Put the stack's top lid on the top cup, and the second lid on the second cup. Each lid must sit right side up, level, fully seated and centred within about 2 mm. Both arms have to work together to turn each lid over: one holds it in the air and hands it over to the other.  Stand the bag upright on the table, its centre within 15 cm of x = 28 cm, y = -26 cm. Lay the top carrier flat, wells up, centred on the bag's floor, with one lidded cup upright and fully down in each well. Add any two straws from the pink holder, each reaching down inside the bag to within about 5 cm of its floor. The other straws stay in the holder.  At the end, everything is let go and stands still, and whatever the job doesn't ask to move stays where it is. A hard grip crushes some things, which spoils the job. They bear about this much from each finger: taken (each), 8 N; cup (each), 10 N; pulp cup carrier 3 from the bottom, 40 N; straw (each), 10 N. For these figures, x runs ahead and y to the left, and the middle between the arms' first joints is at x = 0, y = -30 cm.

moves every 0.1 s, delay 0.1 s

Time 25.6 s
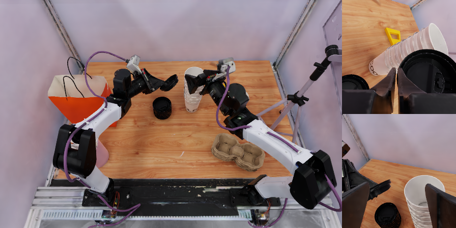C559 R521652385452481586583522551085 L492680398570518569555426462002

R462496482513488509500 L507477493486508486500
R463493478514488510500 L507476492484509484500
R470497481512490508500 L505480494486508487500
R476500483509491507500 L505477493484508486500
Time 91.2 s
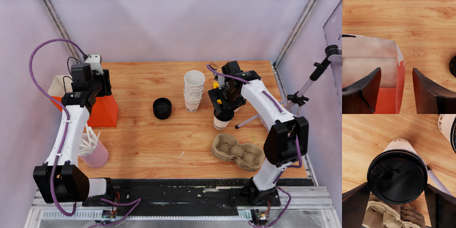C559 R559707376489595530594501533077 L431676390501553585600500499045

R501513503 L503496499504503501500
R501514503 L503498498504503501500
R501512503 L503494499504503501500
R501510502 L503493499504503501500
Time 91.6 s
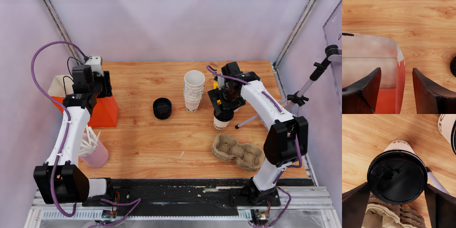C559 R559708376489595531594500533077 L431678390501553585600500499045

R501510501 L503491499504503501500
R501510501 L503490499504503501500
R501510501 L503491498503503501500
R500509501 L503491498503503501500
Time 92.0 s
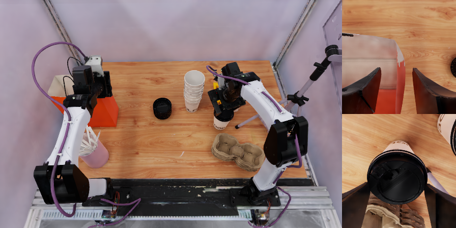C559 R560709376489595530594500533077 L431678390501552586600500499045

R499506502 L503492498503503501500
R500506501 L502495499
R500506501
R500506501
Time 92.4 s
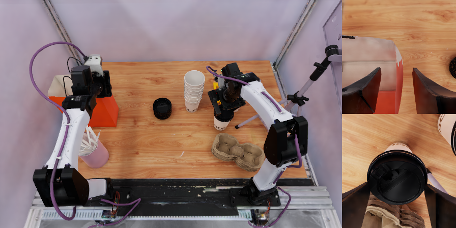C559 R559709377489595531594500533077 L432676389503549587600501497045

R500506501 L500502500
R500506501
R500506501
R500506500
R500506501
R500506500
R500506500
R500506500
R500506500500500500509 L499502500499499500460
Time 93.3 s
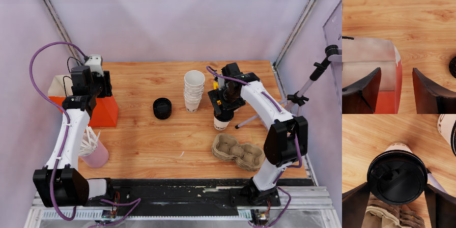C559 R560709377489594531594500533077 L432676389503549587600501496045

R500506500500500500509 L499502500499499500460
R500505501500500500507 L499502500499499500468
R499503502
R499503502
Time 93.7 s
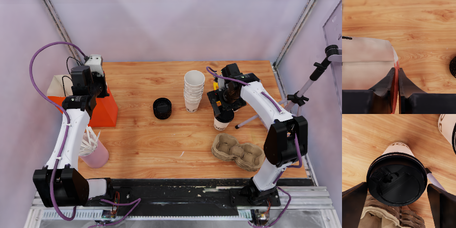C559 R560710376489595530595500533085 L432676389503549587600501496004

R499503502
R499503502
R499503502
R499496501
R499489501
R500474498501498500500
R501460495501496501500
R501456493501496501500
R504463479502490503500 L501495500
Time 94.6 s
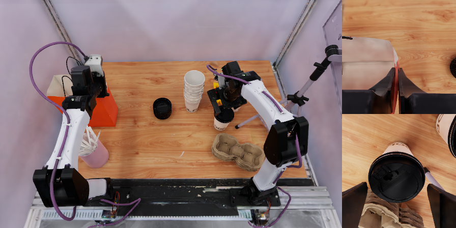C559 R560704378489594533594499534085 L432676389503549587600502496003

R507475463503484504500 L501487499
R508482451504479505493 L501481499
R507483449507475507493 L501475497
R504485454509474508495 L502478497
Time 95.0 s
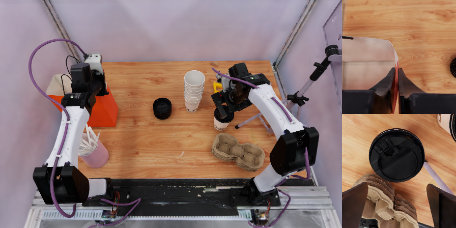C559 R564701366482593532588501547079 L431674390502551586600501497003

R503489458509473508500 L502482497
R501491460510472508500 L501485499503501500498
R500492461510471509500 L501484500504501501498
R500492461510472509500 L501485500504501501498
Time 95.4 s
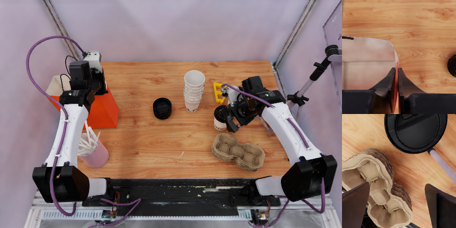C559 R567701354472590532577501564079 L431673389502553585600500498003

R499492464509474508500 L501485500505502501498
R496492468506477507500 L500485501505501501498
R495494470504480507500 L500486501505501501498
R494495472502483506500 L501486501505502501498
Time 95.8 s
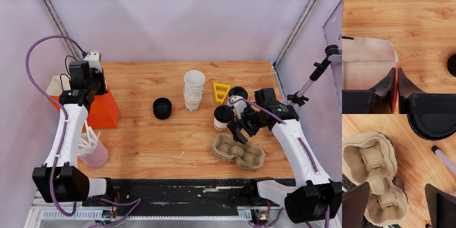C559 R569701346460585534561497579079 L432672389502553585600500498003

R495496473501485506500 L501489501504501501498
R494494475501487506500 L501491501503501501498
R494494477500489506500 L501493501503501501498
R493495479499490505500 L500496501
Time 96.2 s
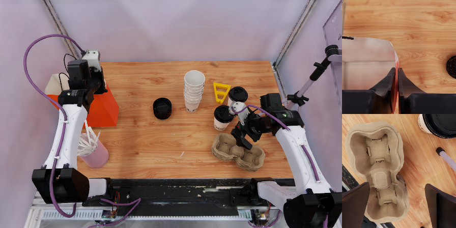C559 R571701341455584532553496585079 L432670389502551586600500498003

R493495479499491505500
R493495479499491505500
R494495479499492506500 L501503501
R493494482499494506500 L500504501
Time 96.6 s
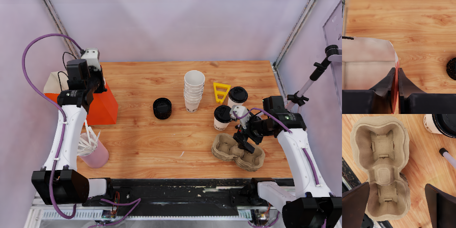C559 R571701339453583530547495588079 L431668389502549587600501497003

R492494484498495505500 L500505500
R491494486498496505500 L500505500
R491494487498497505500 L501505500
R491494488498497505500 L501505500
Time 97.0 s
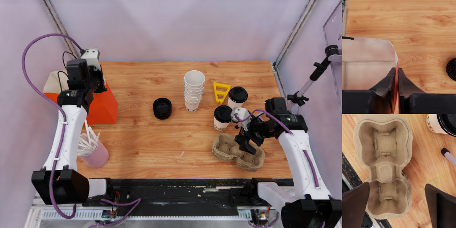C559 R571702338452583529545495589079 L431668389502548587600501497003

R491494488498498505500 L500505500
R492495490498498504500 L500505500
R494496493498499503500 L500505500
R497497497 L500505500
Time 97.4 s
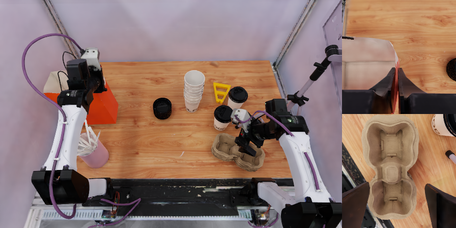C559 R570701335449581527544498590079 L431668389502548587600501497003

R499497500 L500505500
R500497502 L500504500
R500497503 L500503500
R501497504
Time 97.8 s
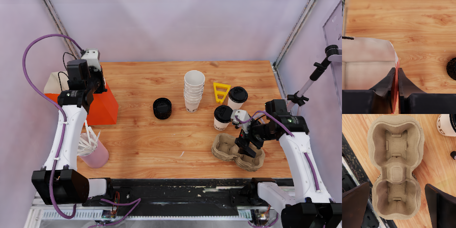C559 R569701334448581526544500590079 L431669389502549587600501497003

R501497504
R501498503
R501500502
hold
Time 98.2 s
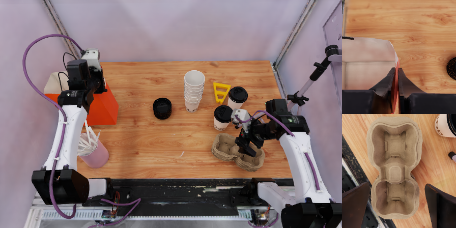C559 R569700334448581526544499590079 L431669389502549587600501497003

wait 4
L508500497500501499498
L515500493500502499498
L527499487500504499498
L537497482500505500498
L539492478502504500498
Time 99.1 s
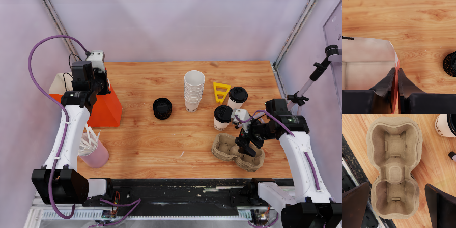C559 R569700334448581526544499590079 L439671388509551586600500490003

L537492475502502500498
L534495474501501500498
L533497475500500500498
L521498481
